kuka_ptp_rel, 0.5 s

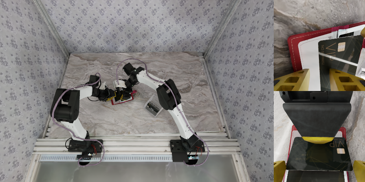R joints 40 138 115 -49 -37 -62, 341 112 50, -20 62 -76, 95 31 -1, 84. L joints -8 100 49 -18 38 -29, 324 163 24, 20 -63 -75, 18 -73 66, 22. Camera -167 -1 955, 50 0 -87, 0 -100 0

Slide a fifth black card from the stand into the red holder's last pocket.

R: PTP_REL {A1 -0.65, A2 -0.81, A3 -0.80, A4 -0.48, A5 -0.20, A6 -0.81}
R: GRIP(81.5)
L: PTP_REL {A1 0.05, A2 -0.13, A3 0.14, A4 -0.28, A5 0.04, A6 0.05}
